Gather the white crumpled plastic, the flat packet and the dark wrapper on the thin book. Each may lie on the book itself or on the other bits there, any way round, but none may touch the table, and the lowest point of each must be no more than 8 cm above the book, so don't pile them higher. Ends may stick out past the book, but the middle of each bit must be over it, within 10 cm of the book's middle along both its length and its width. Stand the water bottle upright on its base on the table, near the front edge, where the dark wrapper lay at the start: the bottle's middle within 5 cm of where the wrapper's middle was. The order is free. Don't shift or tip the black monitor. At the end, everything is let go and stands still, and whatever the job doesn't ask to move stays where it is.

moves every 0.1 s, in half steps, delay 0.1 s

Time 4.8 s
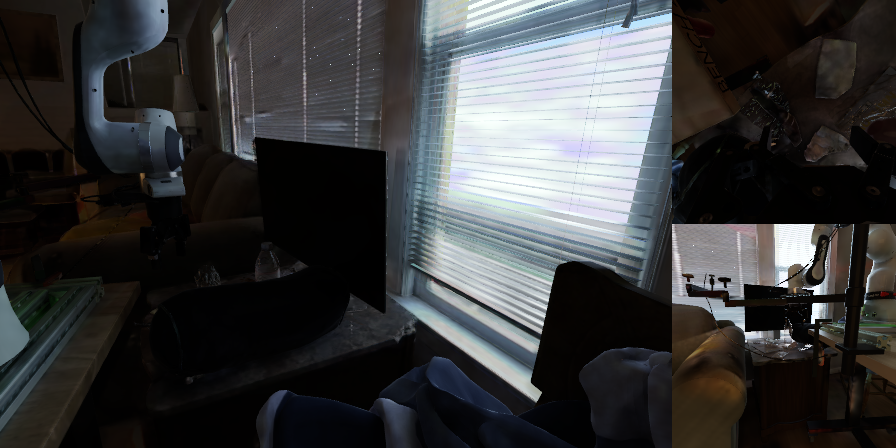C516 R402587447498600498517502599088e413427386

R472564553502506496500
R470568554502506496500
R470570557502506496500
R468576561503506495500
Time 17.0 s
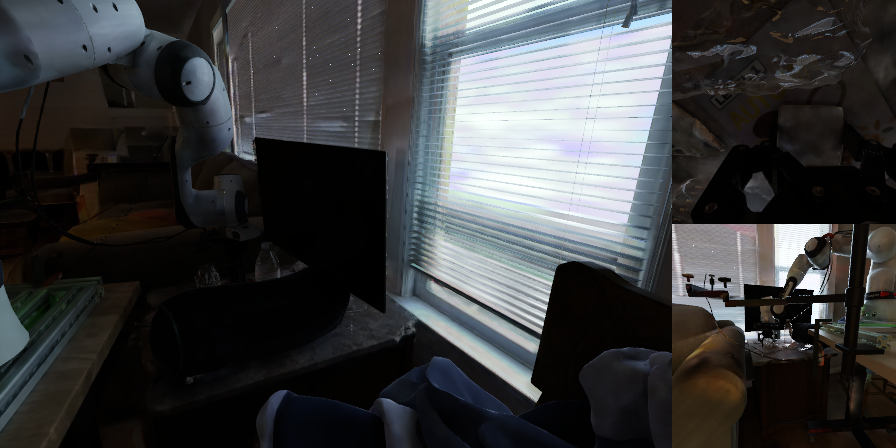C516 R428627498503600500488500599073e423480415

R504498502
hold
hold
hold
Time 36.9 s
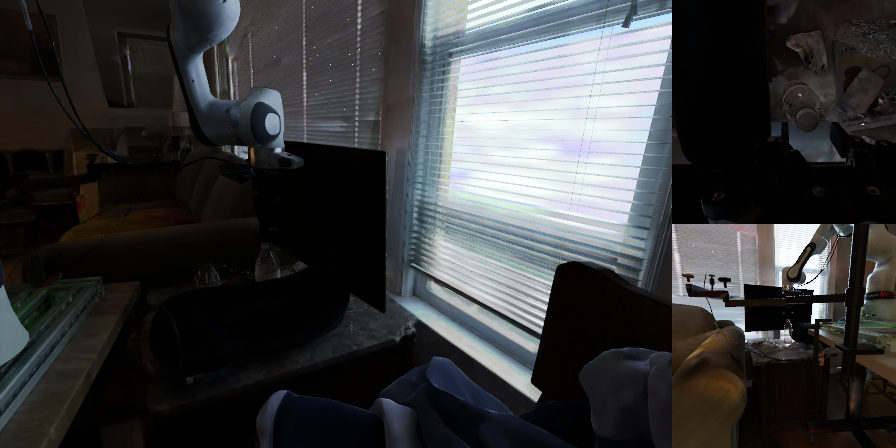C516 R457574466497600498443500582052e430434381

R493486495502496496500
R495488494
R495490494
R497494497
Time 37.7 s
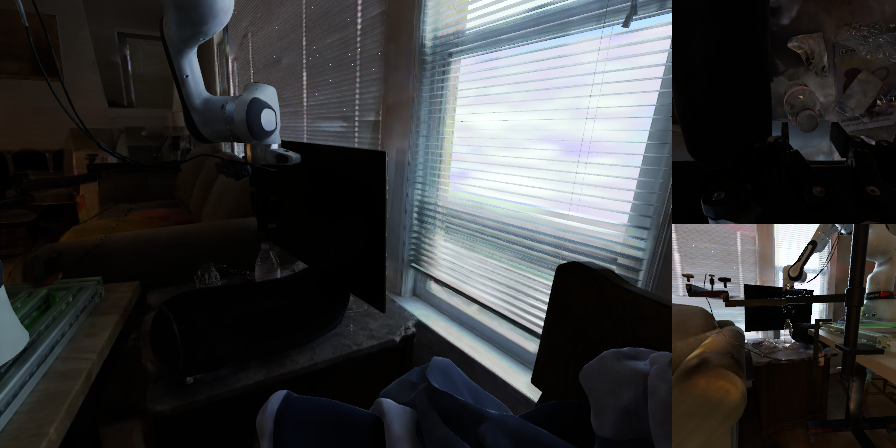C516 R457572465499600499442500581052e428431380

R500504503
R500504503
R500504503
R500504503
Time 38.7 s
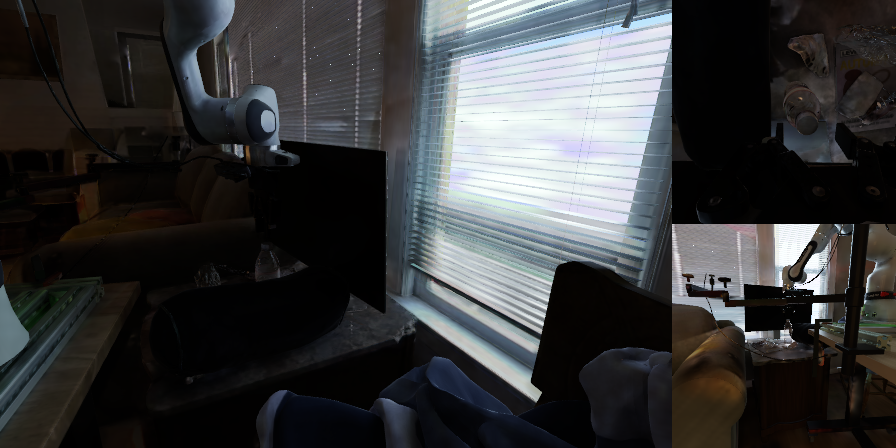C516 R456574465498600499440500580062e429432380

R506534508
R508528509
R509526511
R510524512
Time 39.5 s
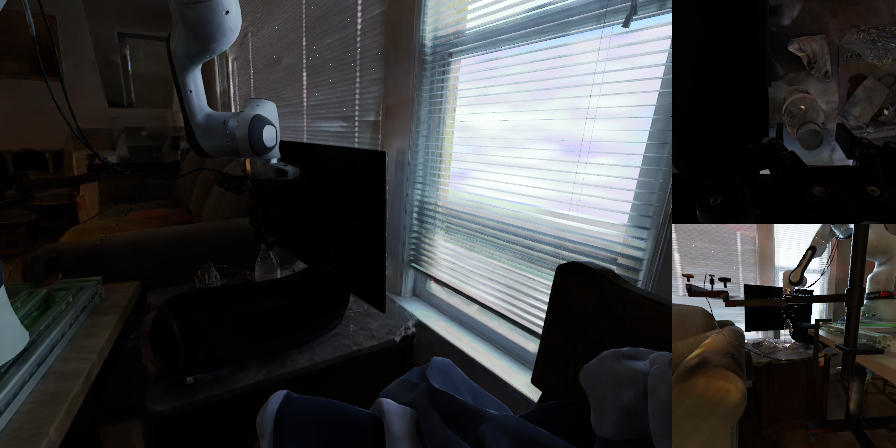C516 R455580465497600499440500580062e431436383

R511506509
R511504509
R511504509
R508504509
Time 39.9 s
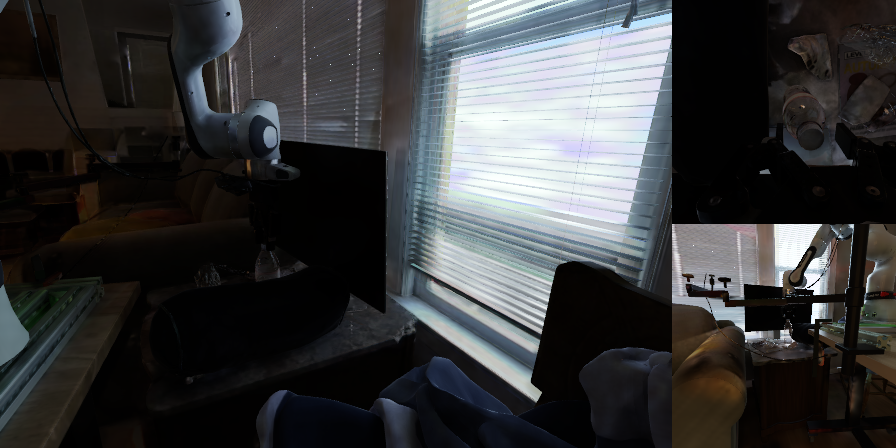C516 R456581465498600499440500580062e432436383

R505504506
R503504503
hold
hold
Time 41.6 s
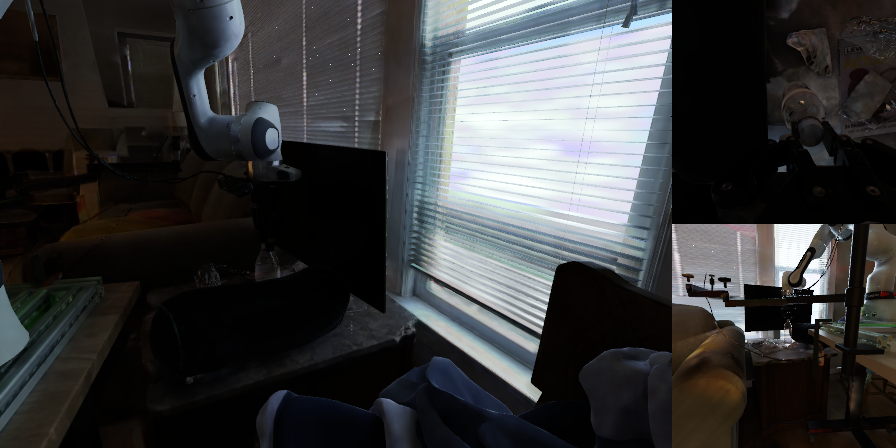C516 R457582466498600499441500581031e432437384

R499498496500500500469
R499498496500500500469
R499498496
R499498496
R499498496
R500498497
R495478497
R490460495
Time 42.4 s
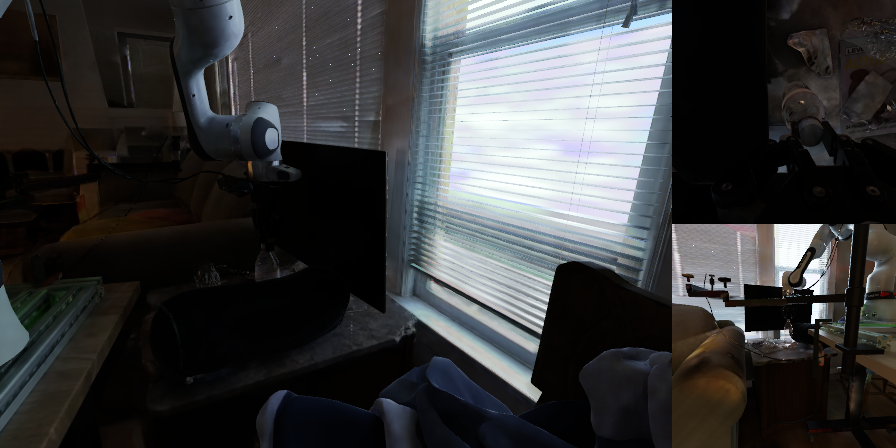C516 R457581466498600499441500581031e431437384

R466430482500490500490
R440406470498482501490
R423408456500474503490
R418418447500470503490
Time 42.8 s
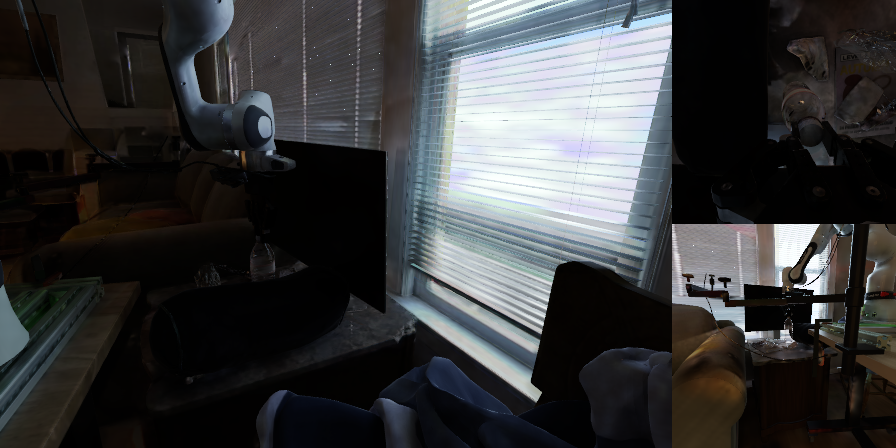C516 R452574465499600499437501578031e427432380

R420434440500468503490
R421454436500466503490
R421468436500466503490
R421476438503464503490
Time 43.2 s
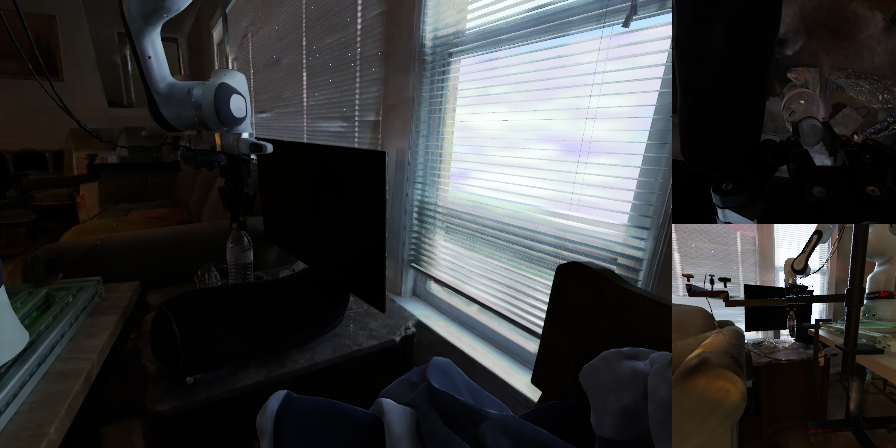C516 R440565457499600497426502567031e418422373

R421488444504464502490
R423498447507464502490
R425504449507464502490
R429516450507466502490
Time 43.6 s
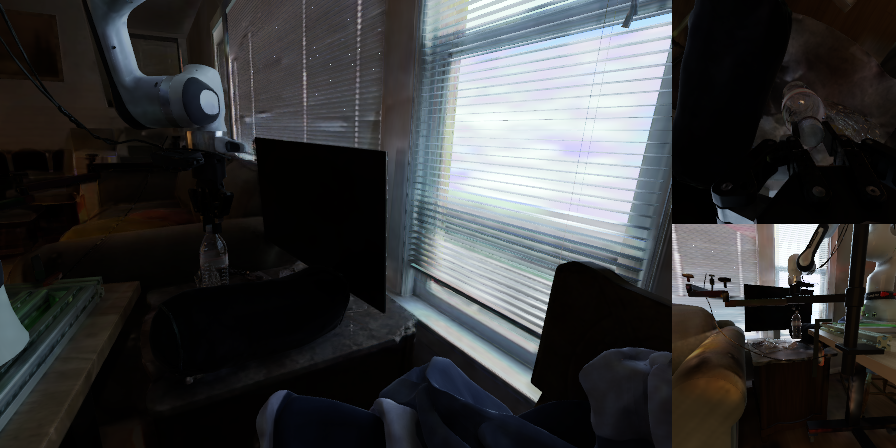C516 R427565447499600495416502554031e410417369

R434524454508468501490
R441528458508470501490
R461520476507476499490
R468522488507478499490
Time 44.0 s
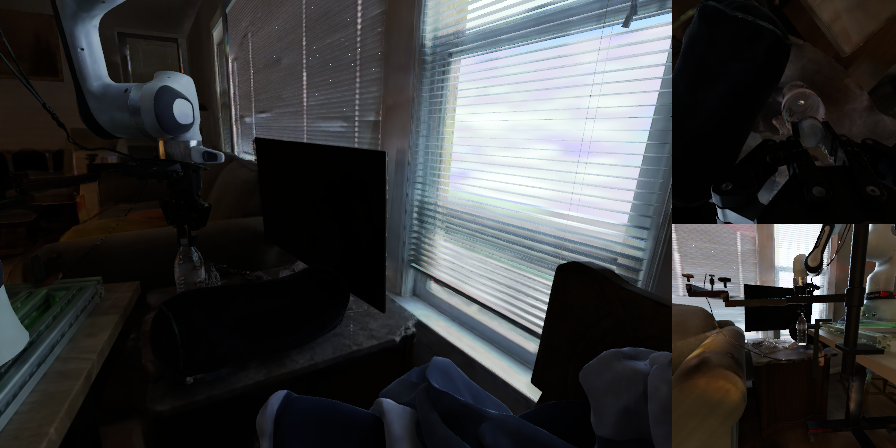C516 R417570437499600495409501542031e406416367

R475524498507482499490
R476528502508484501490
R474530506507488502490
R476528512508492503490
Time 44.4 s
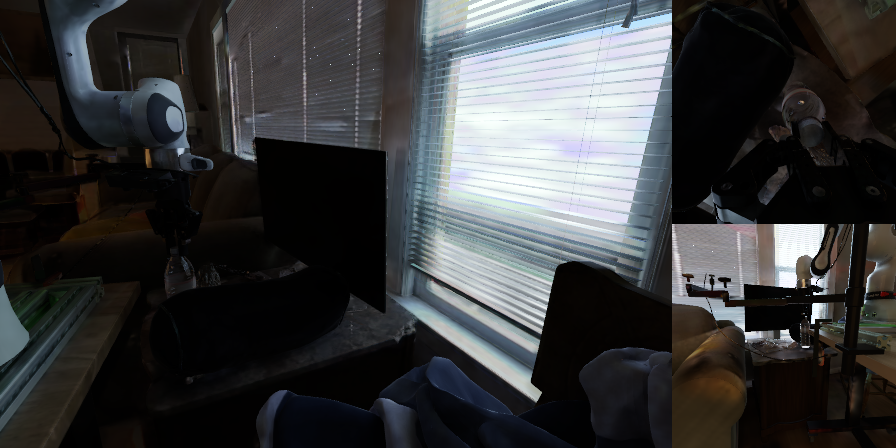C516 R414574432501600495406503533031e407416368

R480526520507494505490
R484524524507496505490
R488524526507498505490
R488524529507498505490
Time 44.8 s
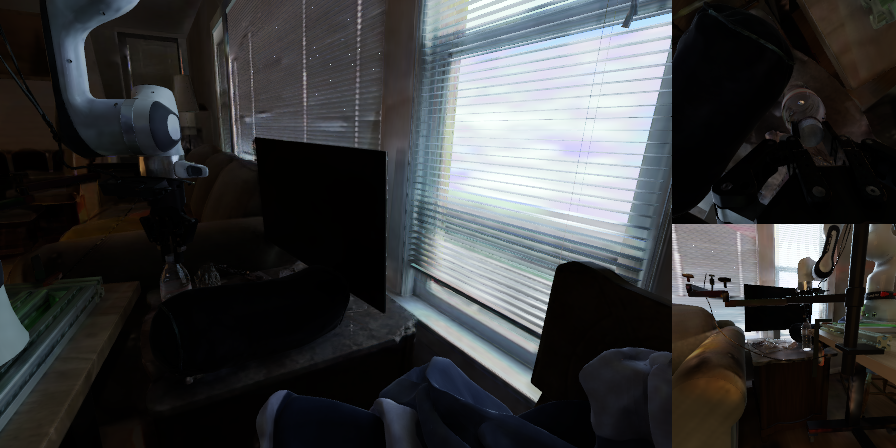C516 R412577430501600495405503531031e408417370

R489526530507498505490
R490526532507498505490
R493520535507498505490
R494514536507500505490
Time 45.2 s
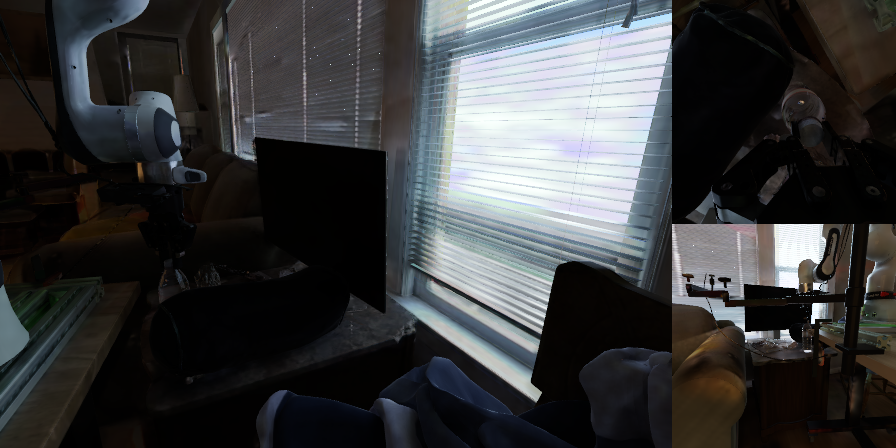C516 R412580429502600495405503530031e410418372

R494508536507500505490
R494506536507500505490
R494506536507498505490
R494506536507498505490
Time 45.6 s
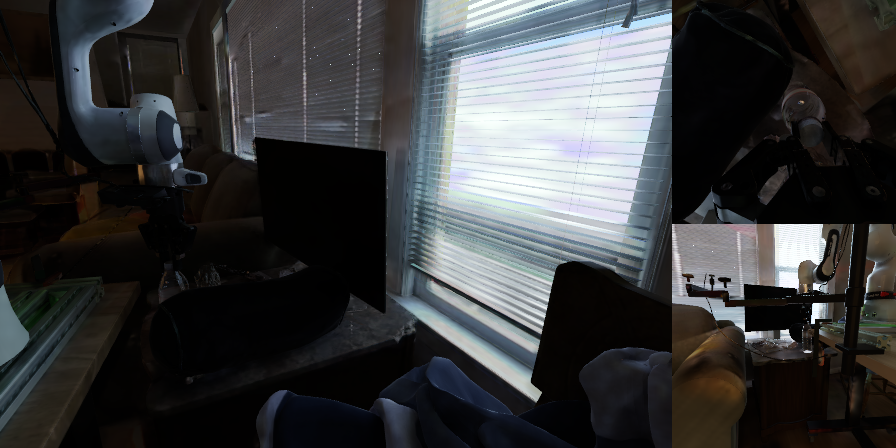C516 R412580430501600496405502531031e411419373

R493506529505498503490
R496506520
R496504511
hold
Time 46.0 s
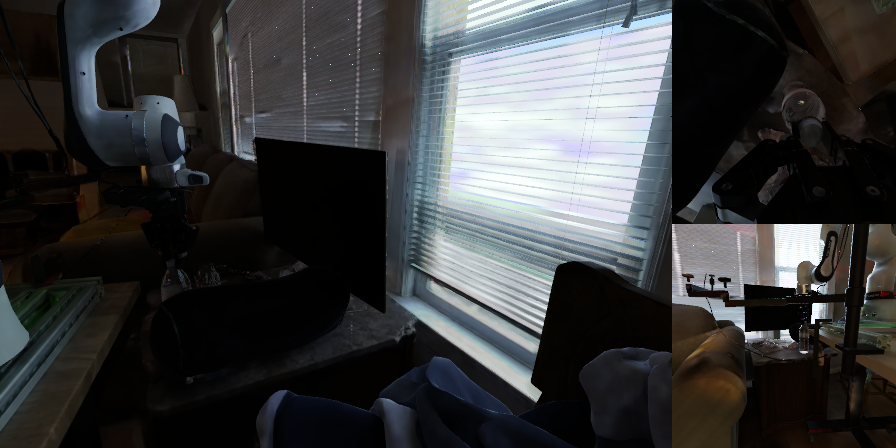C516 R411581434499600498405500530031e413421374

hold
R502498496
R502498496
R502498496
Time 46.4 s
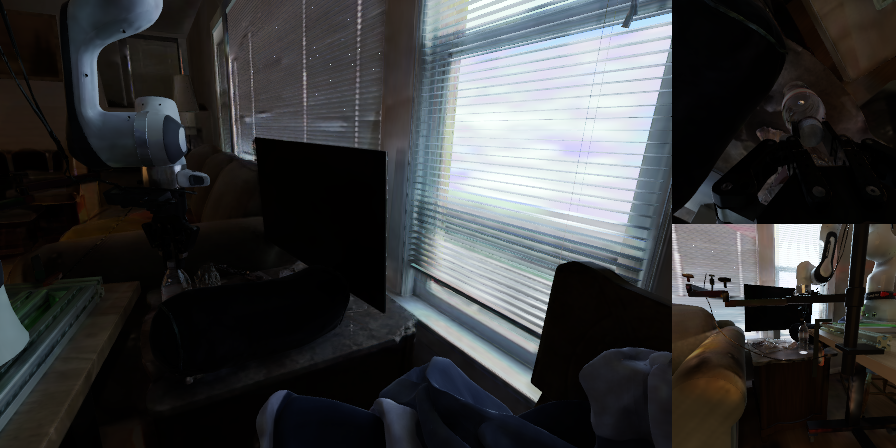C516 R411581434499600498405500530031e414421375

R502498496
R502498496
R500498497
R499498496
R499498496
R500496497500500500527
R500496497500500500527
R507478502500498500527
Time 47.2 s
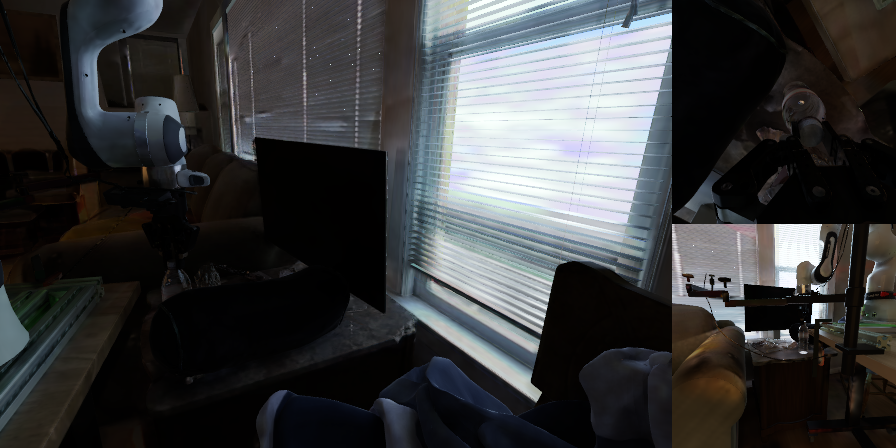C516 R411581434499600498405500530035e413421375

R515460508498496501519
R539452524496486501510
R564450532493476501500
R576456540490470501500
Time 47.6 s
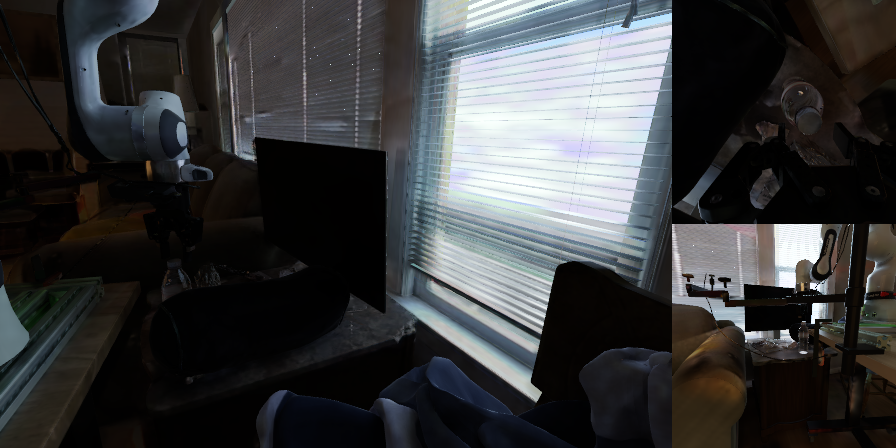C516 R414577437499600498403499526058e413420372

R579484546488466505500
R576512549485462507500
R562530545487464509500
R552560540486462512500
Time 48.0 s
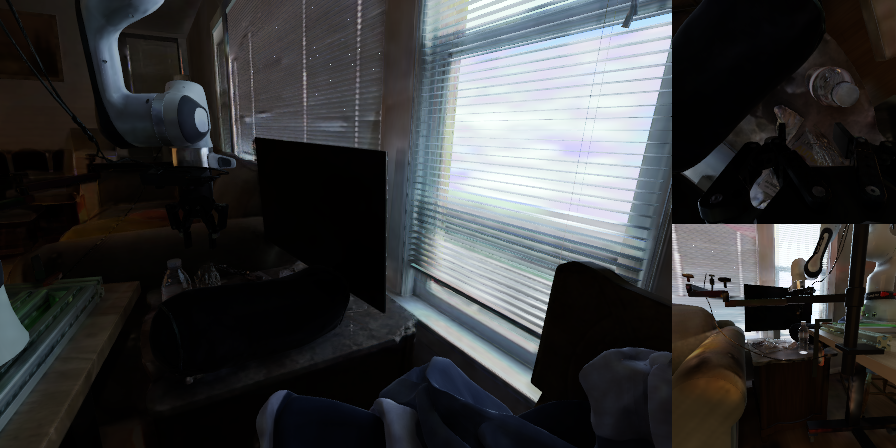C516 R425573442501600494401502512057e415420371

R548584532485458513500
R539584527486462512500
R528596524485462510500
R521602519485462507500
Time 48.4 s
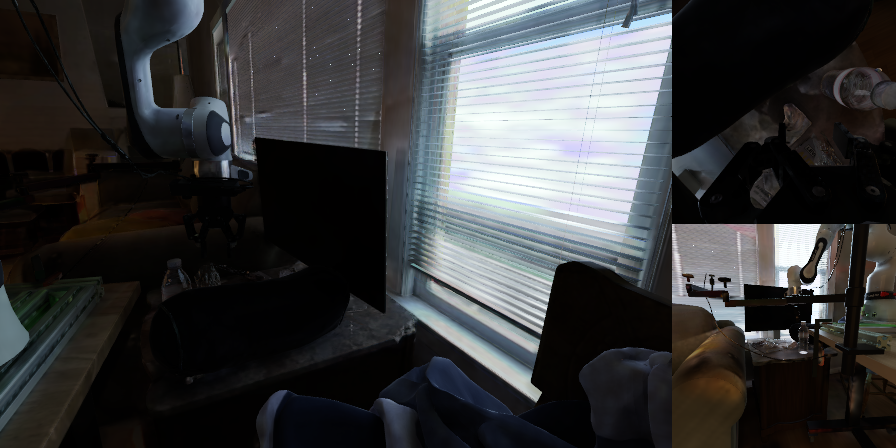C516 R432582445500599489400499493057e425428377

R517598517485462505500
R513598512485464505500
R512594511487468503500
R511586509490474503500
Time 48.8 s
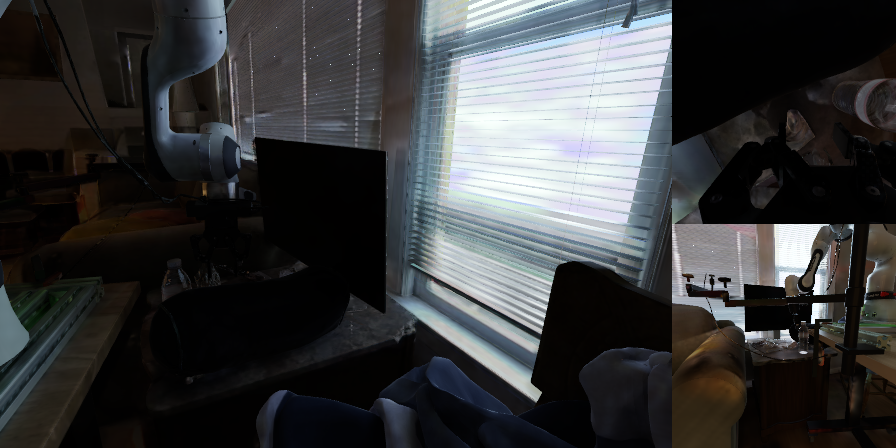C516 R434594445501599483403497476057e432438384

R511576509490478503500
R509558508491482502500
R509548508493486501500
R508540506493490501500
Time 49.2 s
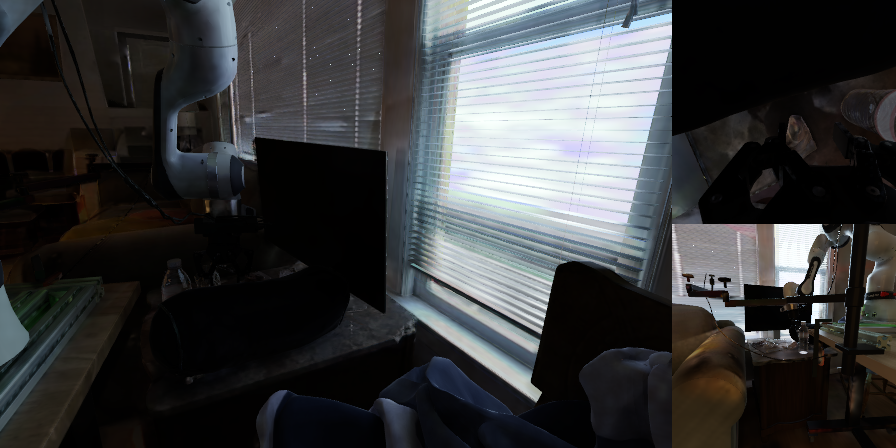C516 R434604445502598481406495468057e435445389

R508536506496492501500
R507534505496492501500
R507534505496492501500
R505534506496494501500
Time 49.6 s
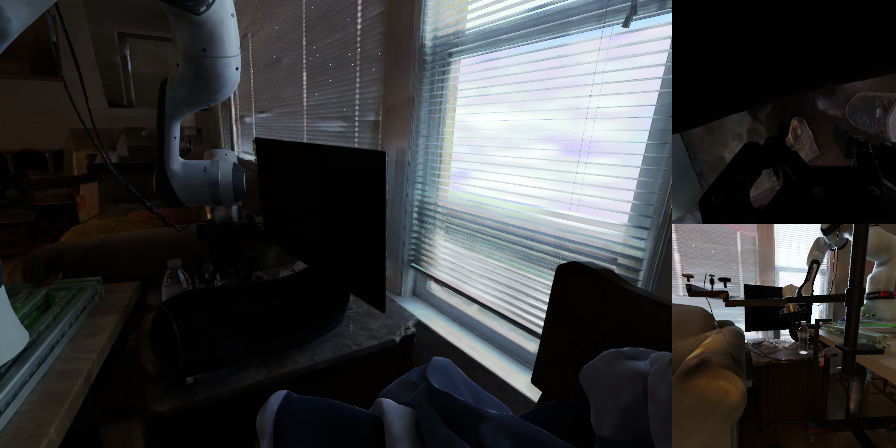C516 R435607445503598480406495465057e436448391

R504534507496494501500
R504530507497494503500
R504524507
R504518507
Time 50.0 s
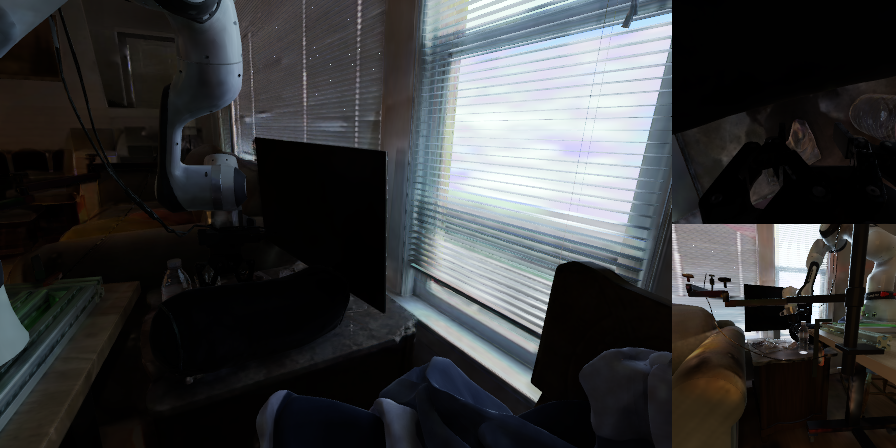C516 R435610445503598479407495464057e436450393

R505516506
R502514506
R503512503
R501510502
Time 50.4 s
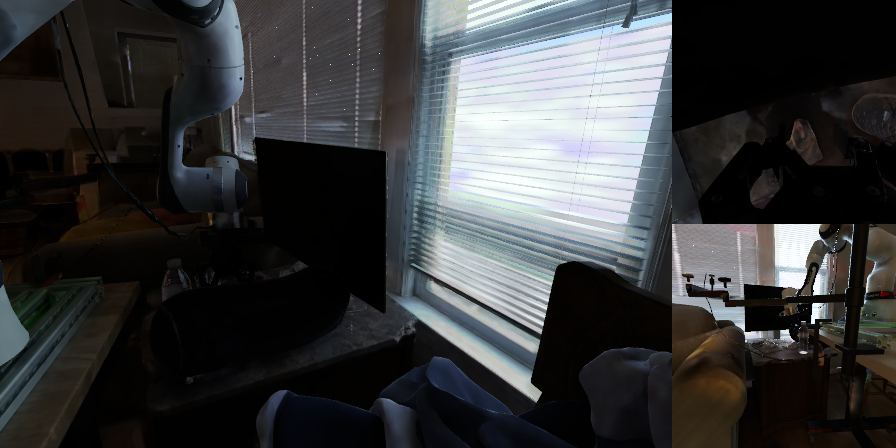C516 R435611446503598479407495463057e437452393

R500506500
hold
hold
R500496500
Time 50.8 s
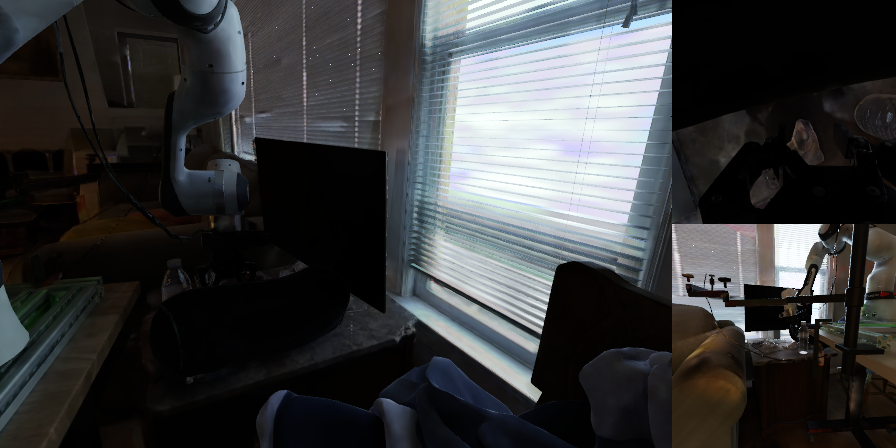C516 R435613446502598478408494462057e438453394

R499496498
R499496498
R499496498
R499496498
R499496498
R499496498
R500508500
R503518500
R503524500
R503530500
R504534502
R505536503
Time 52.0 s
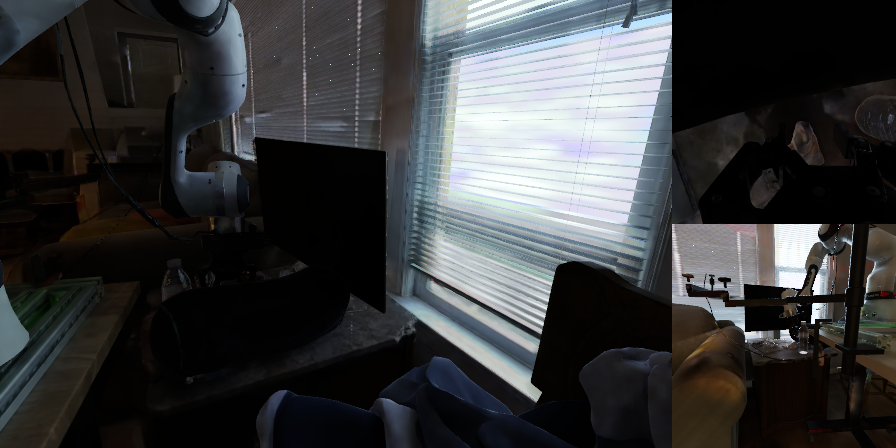C516 R435615445502597477408493462057e438455395

R505536506
R505534506503498500500
R505532509
R505526509
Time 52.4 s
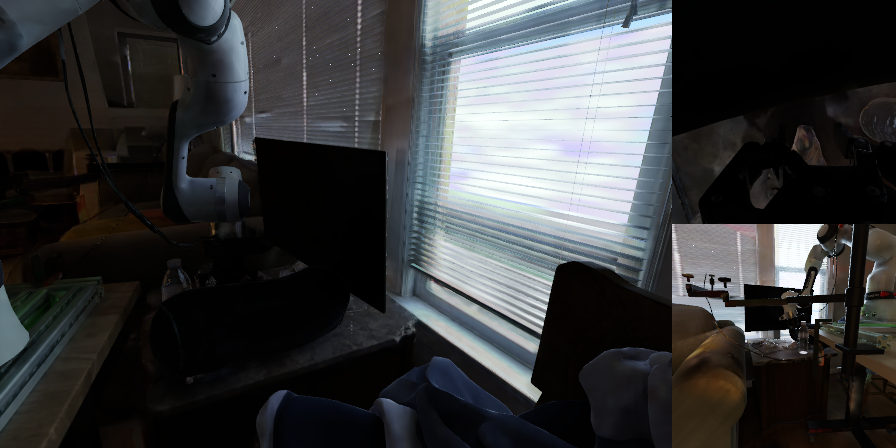C516 R436617445502597477408493462057e438457396

R503520510
R502516509
R504514507
R502512506
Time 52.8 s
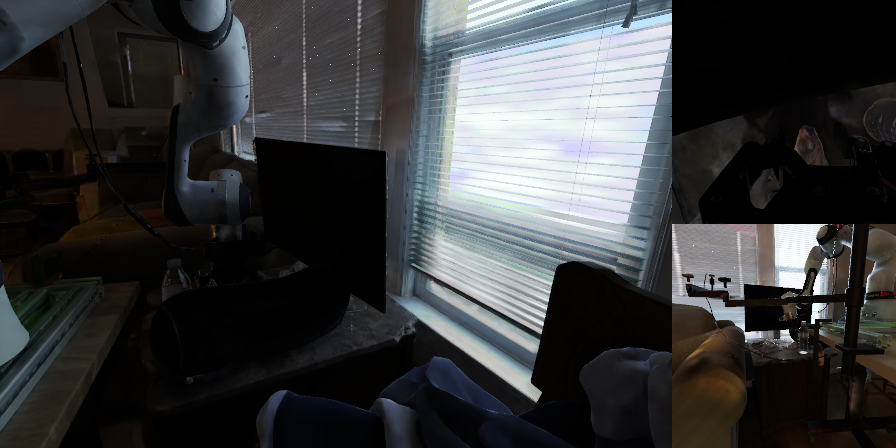C516 R436619445503597477408493461057e439458396

R501510504
R500506503
hold
hold
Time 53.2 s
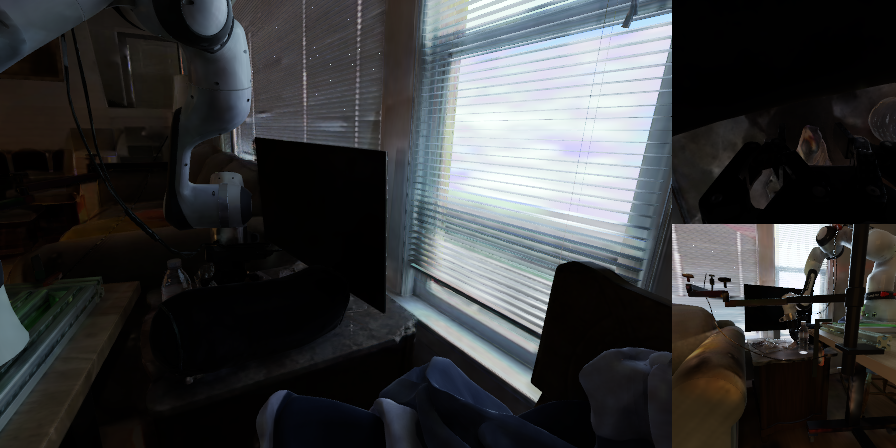C516 R436620446502598478408493461057e439459397

hold
hold
hold
R499498498502502499460
R499498498502502499460
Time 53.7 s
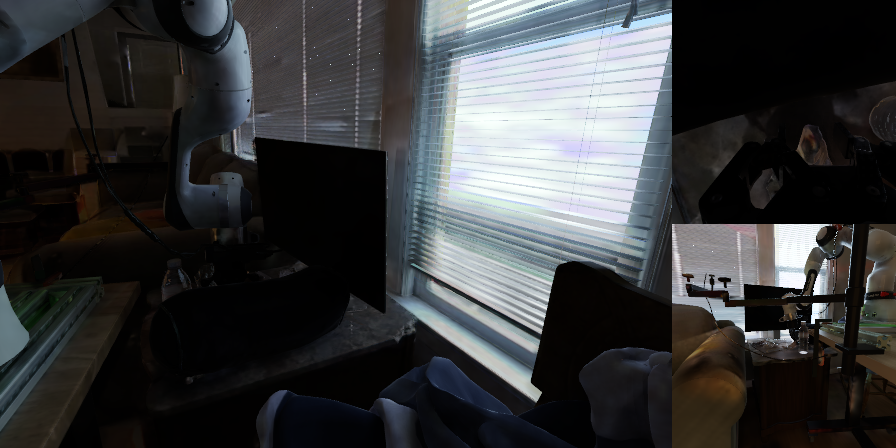C516 R436620446502598478408493461055e439460397

R499498498500500500460
R499498496500500500460
R499498496500500500465
R499498496500500500474
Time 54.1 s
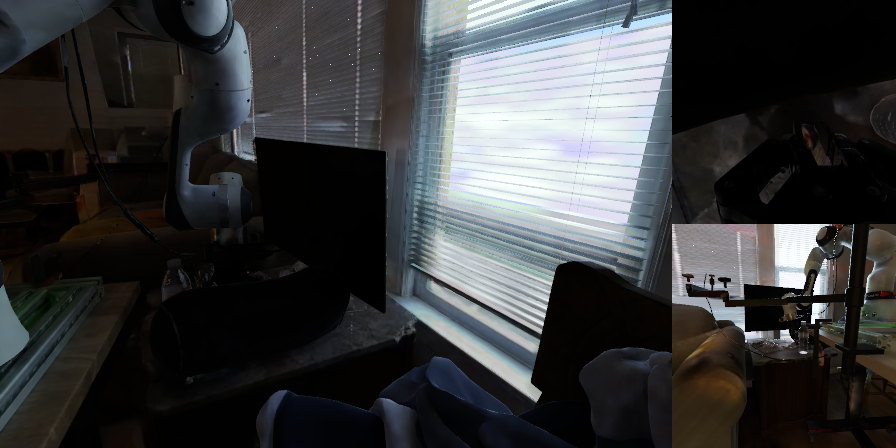C516 R436621447503598479408494461023e439460397

R497498497500500500477
R497496497500500500477
R497496497500500500478
R499496496
R500496497
R500496497
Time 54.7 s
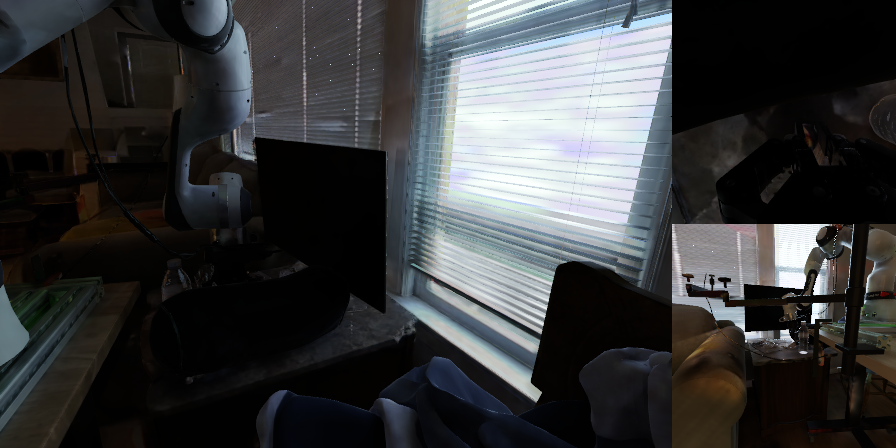C516 R436621446502598479408494462022e439460397

R502496499
R502496499
R502496499
hold
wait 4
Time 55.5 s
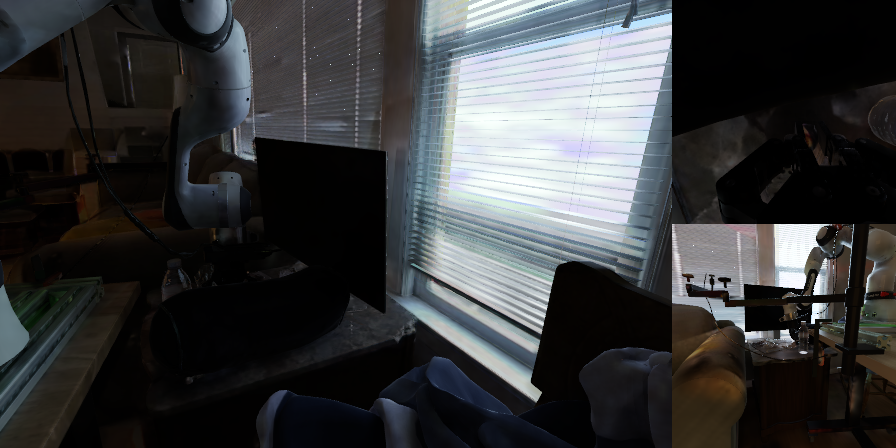C516 R436620446503598479408494462022e438458396

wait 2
R505480503500504500490
R511460507500508500490
R522434523498522501490
R530416535498538501490
R520416548497548503490
R509424560495552504490
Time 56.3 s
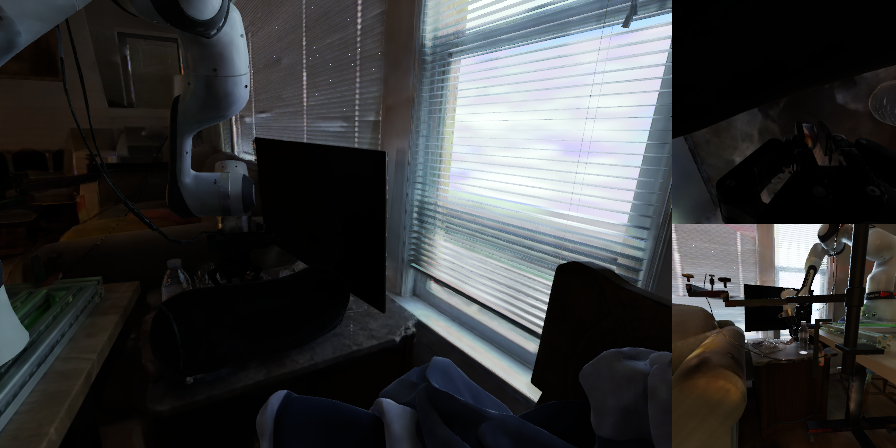C516 R440612450502598480404496472022e438454395

R490444566495554504490
R477458569495554507490
R470472570495556507490
R467480573495556507490
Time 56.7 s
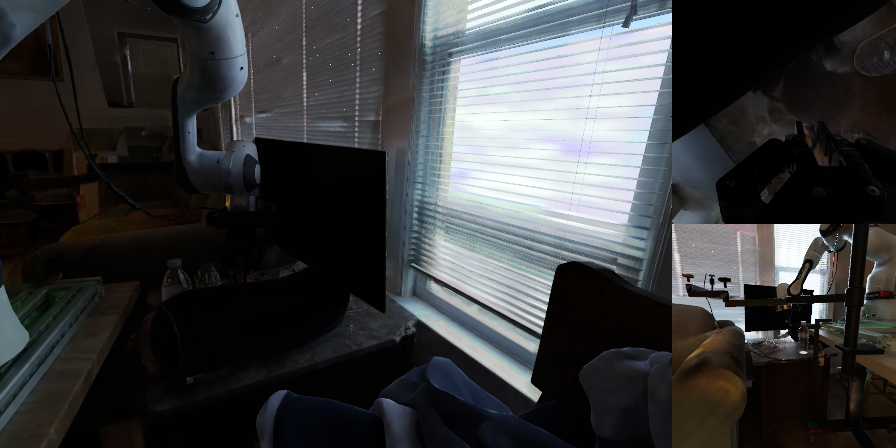C516 R439602460497598482400496498022e436451393

R464490575494556505490
R461500578495556507490
R460514579495556507490
R461526581495556507490
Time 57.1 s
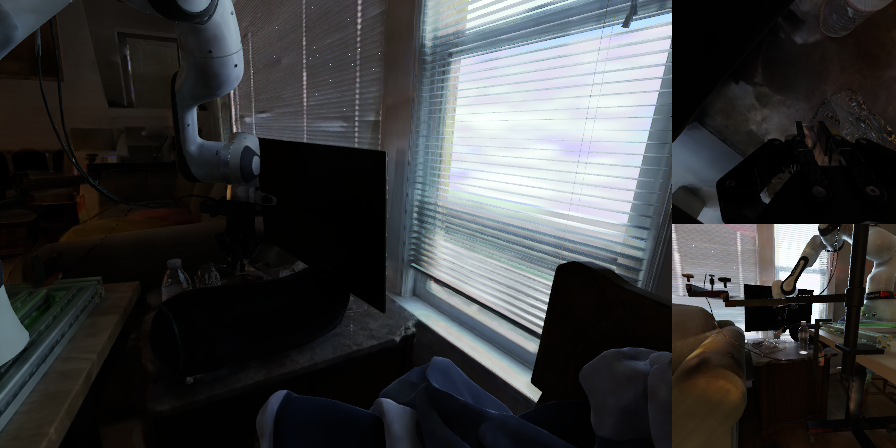C516 R435598471492598484403496526022e433451396

R462542582494558508490
R465552582494556508490
R477548562494540508490
R480554554494534508490
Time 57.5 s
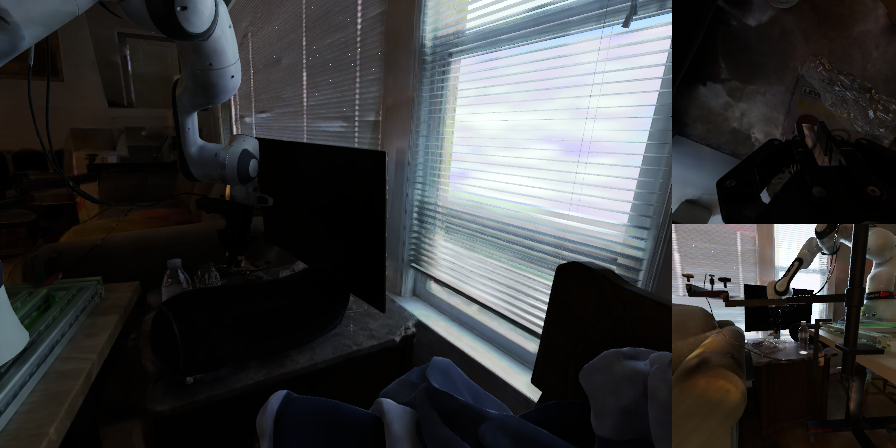C516 R429600482488598488414496551022e431456402

R485556544494530508490
R485554541495528507490
R487552537495524507490
R489544530495520507490
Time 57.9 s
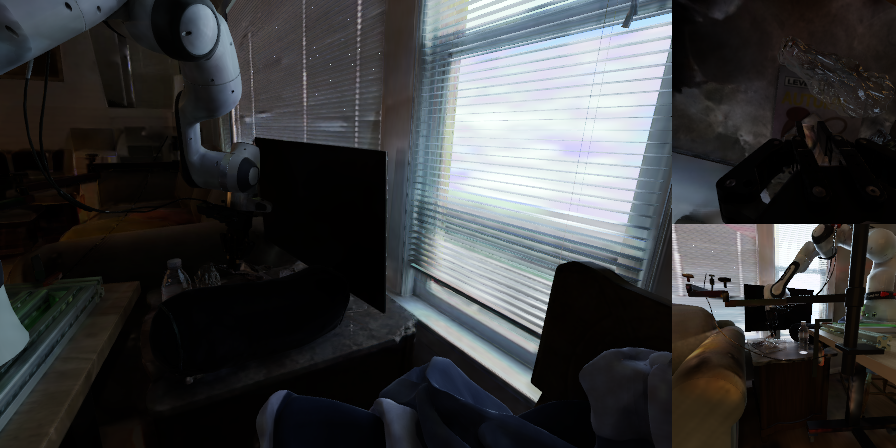C516 R427606488486598489422496563022e430463406

R491542523497514508490
R496540517497510508490
R496540511498508507490
R498540510497508505490
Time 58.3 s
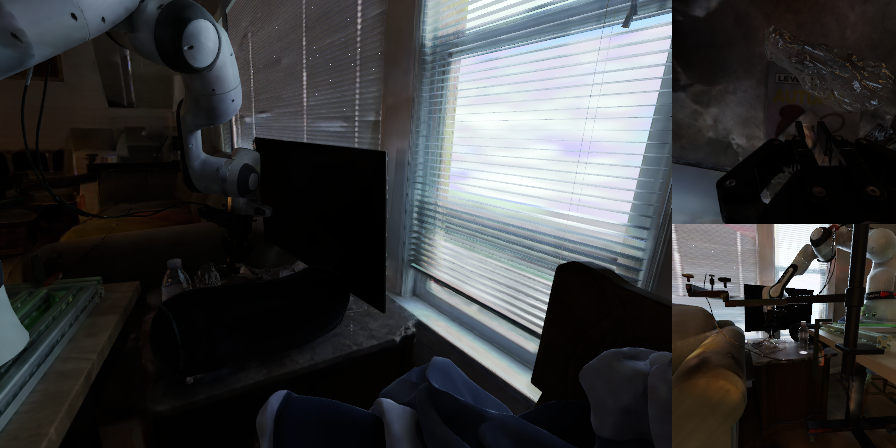C516 R426609490485598490425495566022e429466408

R495540510497508505490
R495540512498508507490
R495536512498506507490
R496532511498506507490
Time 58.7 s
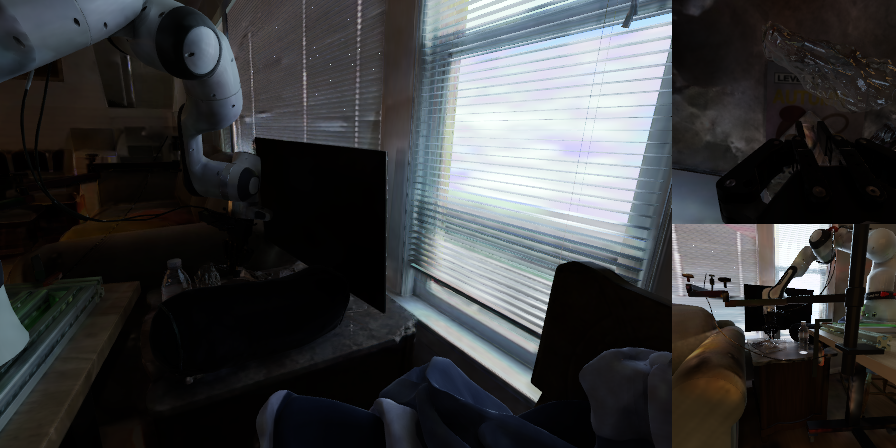C516 R426612490485598489426496568022e429468409

R497526508498504507490
R497524508500504506490
R495522507500504506490
R495520507500504506490
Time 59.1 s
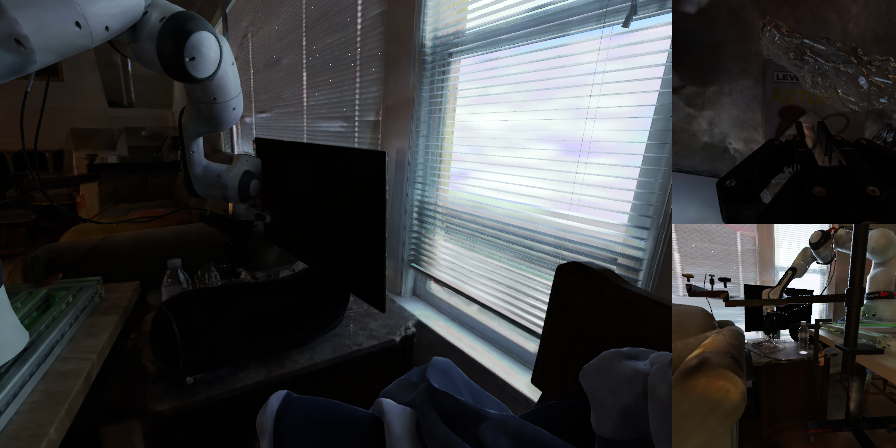C516 R426613491484598489427496568022e429470409

R497520505500502506490
R498514504
R500508503
hold
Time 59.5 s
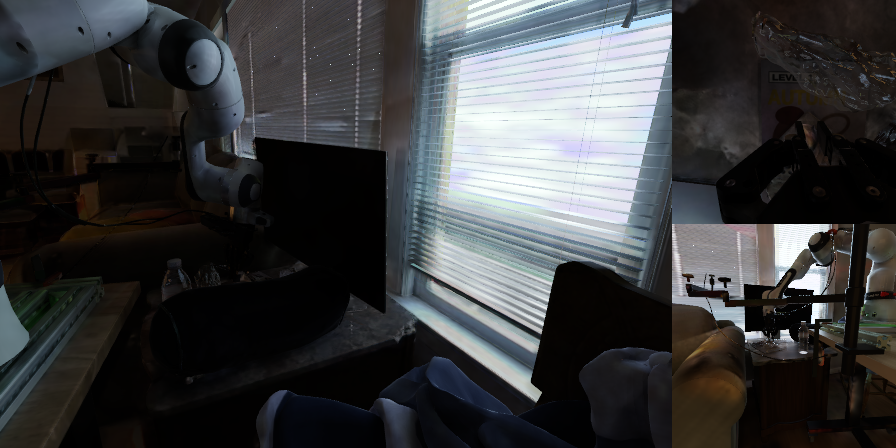C516 R425615492482598490428494570022e429472410

hold
R500494497
R499494496
R499496496
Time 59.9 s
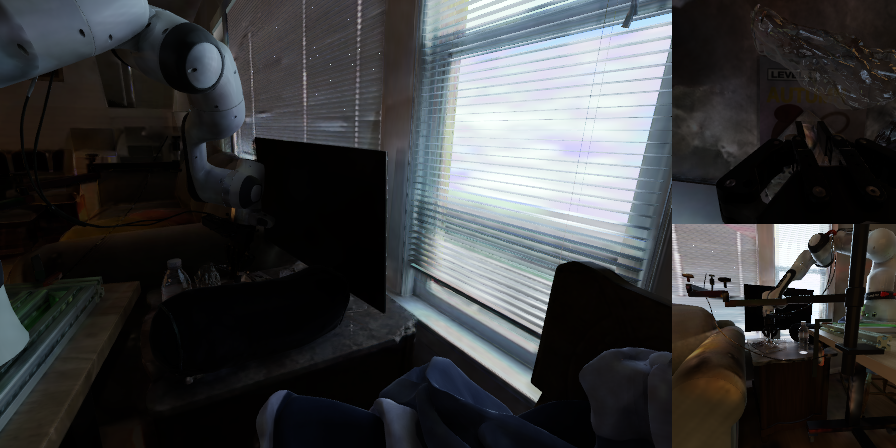C516 R426616492482598490428493569022e429473410

R498496494
R498496494
R499496496
R499494496
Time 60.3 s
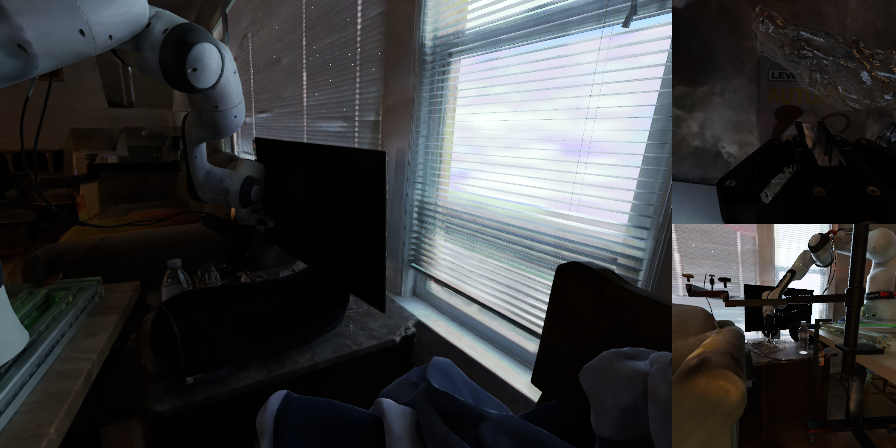C516 R426616492482598490428494569022e429473410

R499494498
R499494498
R499494498
R502494499500502500530
R500494497500502500530
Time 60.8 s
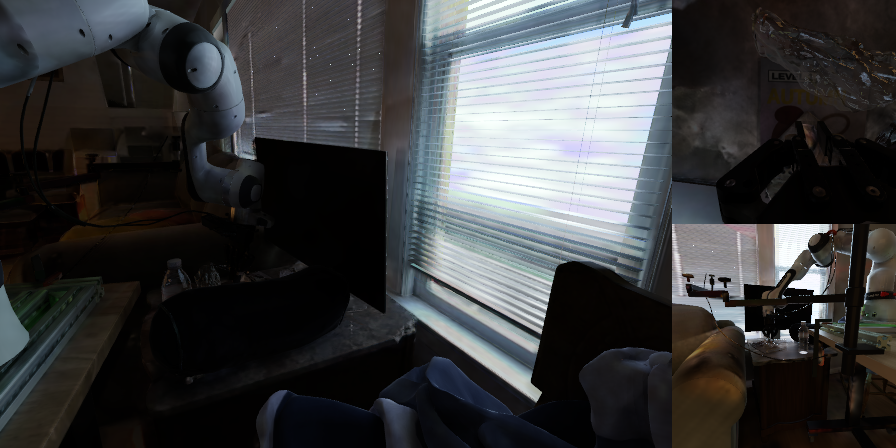C516 R425616492482598489428494569022e429473410

R499478498500502500530
R499462498499500498522
R494426500499500498513
R493396498
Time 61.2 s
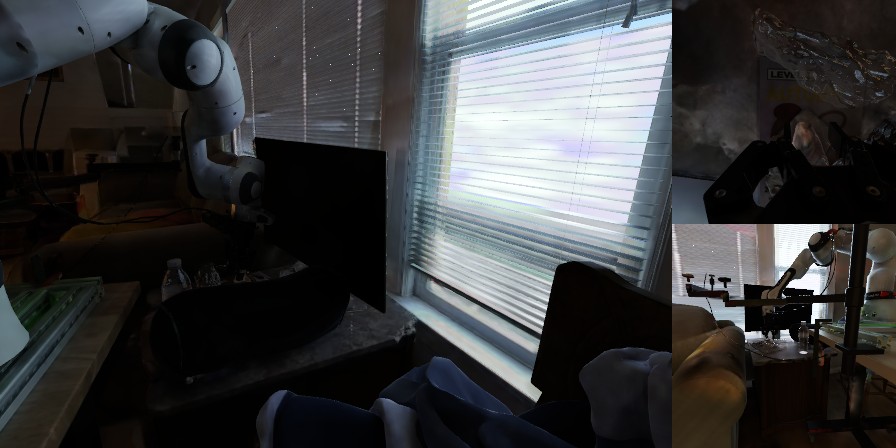C516 R426613493482598490428494569050e429471409

R487372490
R484360482
R473378462
R465402446
